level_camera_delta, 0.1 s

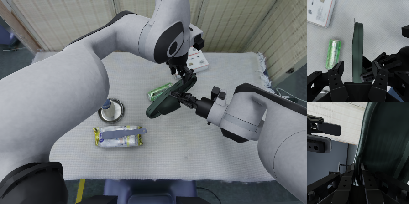R 94 648 293, -83 23 51, 30 95 6, 9. L 105 588 349, 19 98 -10, 59 -19 -79, 55. Camera 869, 1 93 37, 100 -1 0

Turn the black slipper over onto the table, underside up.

R500500500500500500491 L511530504502500499499
